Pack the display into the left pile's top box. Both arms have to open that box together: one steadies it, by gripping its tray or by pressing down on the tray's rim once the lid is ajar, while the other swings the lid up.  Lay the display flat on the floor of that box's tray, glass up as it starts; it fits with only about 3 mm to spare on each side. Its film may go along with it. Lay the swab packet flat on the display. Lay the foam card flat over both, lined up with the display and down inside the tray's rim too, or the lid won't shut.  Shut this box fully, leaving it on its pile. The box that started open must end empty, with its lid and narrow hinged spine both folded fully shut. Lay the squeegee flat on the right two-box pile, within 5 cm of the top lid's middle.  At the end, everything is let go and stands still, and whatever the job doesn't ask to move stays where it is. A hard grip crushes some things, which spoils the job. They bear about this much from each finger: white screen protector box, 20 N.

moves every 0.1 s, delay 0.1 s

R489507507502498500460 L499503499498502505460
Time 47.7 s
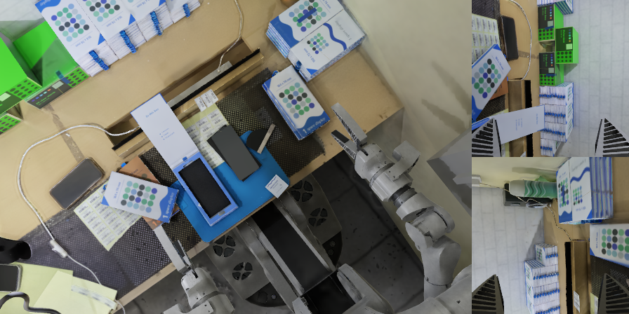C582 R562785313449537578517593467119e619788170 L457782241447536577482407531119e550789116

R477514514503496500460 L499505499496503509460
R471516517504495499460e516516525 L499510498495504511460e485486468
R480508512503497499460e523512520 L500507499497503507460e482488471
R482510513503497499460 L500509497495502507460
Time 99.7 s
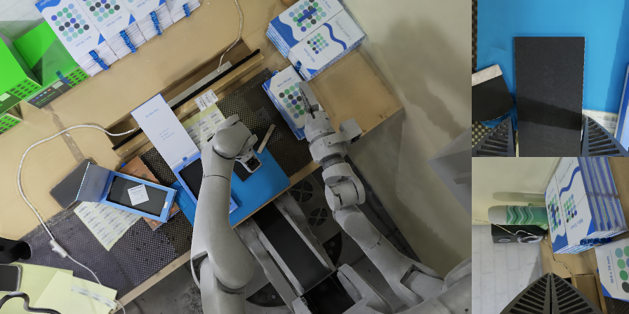C582 R546809343477535591508594466000e610799196 L496850304495600506423500436083e499720229

L499500500500500500495
L499500501500500500495
L500500501500500500495
L500501500500500500495
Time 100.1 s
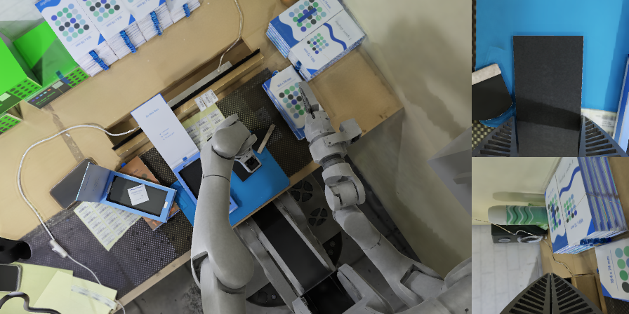C582 R546809343477535591508594466000e610799196 L496850304495600506423500436076e499720229

L501501500500500500495
L501500500500500500495
hold
hold
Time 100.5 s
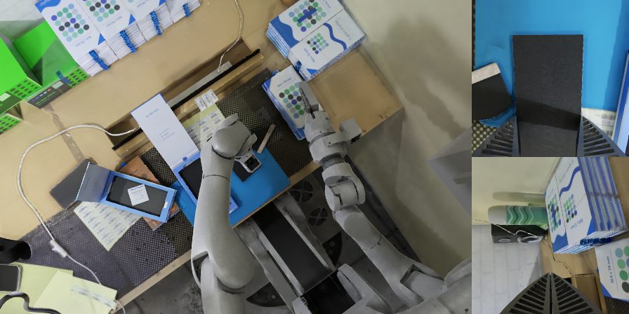C582 R546809343477535591508594466000e610799196 L496850304494600506423499436071e499720229

L501488500
L500476500
L487474494501496500500
L474478487501492501500
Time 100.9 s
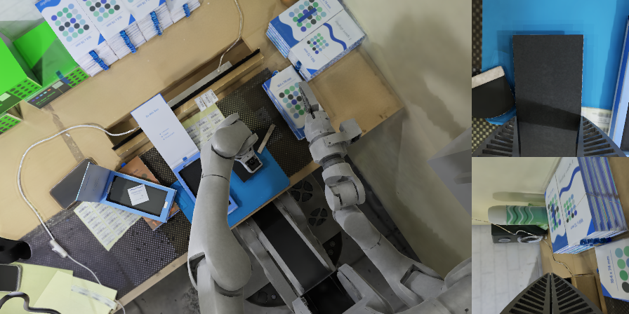C582 R546809343477535591508594466000e610799196 L496845303495600505423500436071e496716228

L478486491501494501500
L478490490501493501500
L473493483501492501500
L467492481501490501500
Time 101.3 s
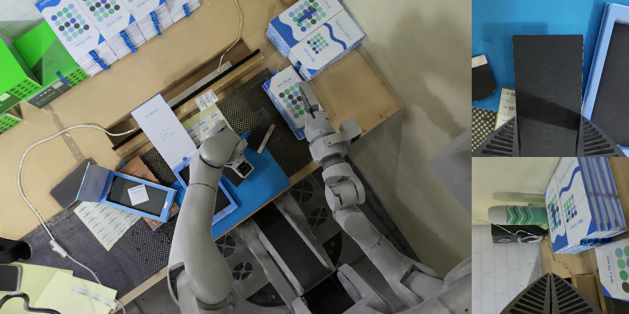C582 R546809343477535591508594466000e610799196 L487841298493600506430499429071e488708224

L479493490501493500500
L479494491501494500500
L474495485501492501500
L468494482501490501500
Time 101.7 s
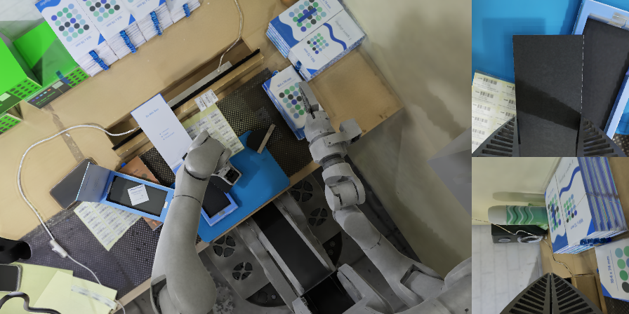C582 R546809343477535591508594466000e610799196 L477839292491599505437499422071e480704219

L480494491501494500500
L479495492501494500500
L473497487501493500500
L467496484501491501500
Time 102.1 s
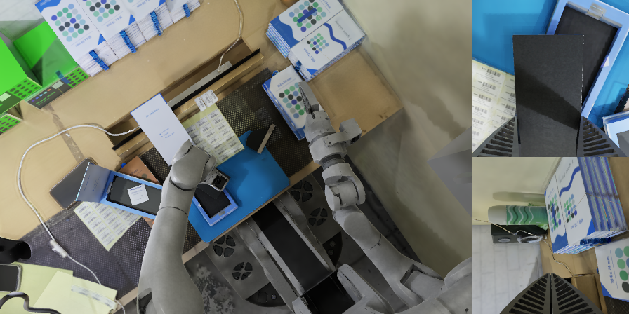C582 R546809343477535591508594466000e610799196 L467838286490599505445499417071e475701214

L479496491501494501500
L479497493501495500500e488501489
L472498489501494500500e485503487
L464500484500492501500
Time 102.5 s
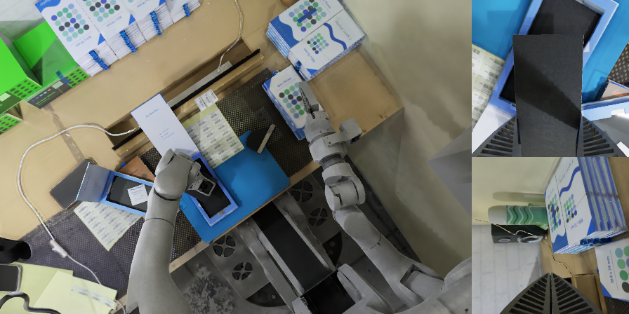C582 R546809343477535591508594466000e610799196 L457837282489599506452500412071e470700210

L477500489500495501500
L476499491500495501500
L469499489500493501500
L463500486501492501500
